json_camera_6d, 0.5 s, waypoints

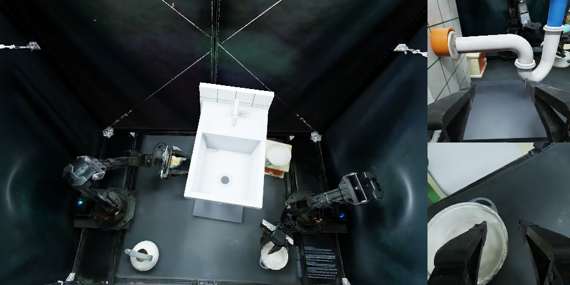R 225 470 1066, -51 85 17, -81 -53 23, 39. L -117 103 1104, 99 11 -4, -12 89 -44, 60. Camera 1236, 2 -44 -90
{"right": {"position": [0.225, 0.470, 1.066], "rotation": [-0.281, 0.022, -0.959, -0.815, -0.534, 0.226], "gripper": 0.039}, "left": {"position": [-0.117, 0.103, 1.104], "rotation": [0.015, -0.439, -0.899, -0.117, 0.892, -0.437], "gripper": 0.060}}

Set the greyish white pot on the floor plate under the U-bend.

{"right": {"position": [0.221, 0.491, 1.097], "rotation": [-0.293, 0.006, -0.956, -0.807, -0.537, 0.244], "gripper": 0.038}, "left": {"position": [-0.117, 0.103, 1.104], "rotation": [0.013, -0.439, -0.899, -0.119, 0.892, -0.437], "gripper": 0.060}}
